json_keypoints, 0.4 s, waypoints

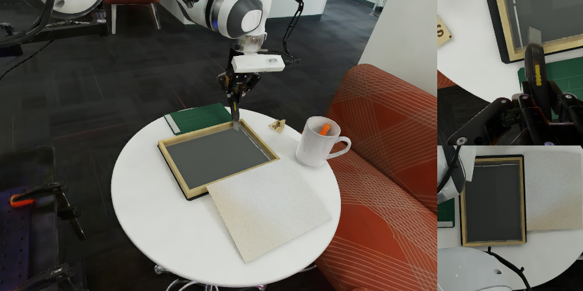R 719 228 89, -2 2 -100, -99 15 2, 25. Camera 326 -390 551, 37 64 -67, 90 -43 9
{"arm": {"points": [721.1, 225.9, 208.7, 741.1, 224.9, 88.2, 696.5, 231.4, 89.2]}}

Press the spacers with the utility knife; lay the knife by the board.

{"arm": {"points": [725.6, 232.8, 212.4, 735.9, 231.3, 92.5, 715.6, 234.3, 92.4]}}
